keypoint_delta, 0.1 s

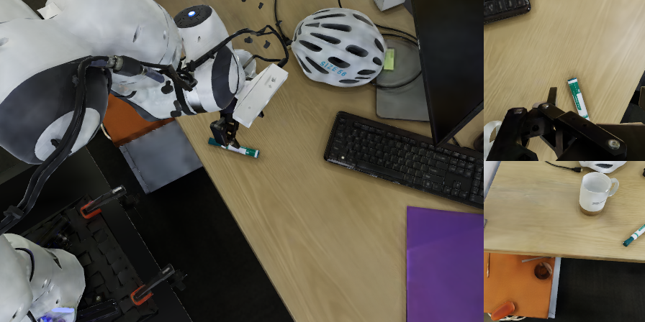R 14 1000 471, 29 94 -18, -58 2 -82, 88. Camera 1167, 0 93 37, 100 0 0

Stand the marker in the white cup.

R456555533459510539516505510
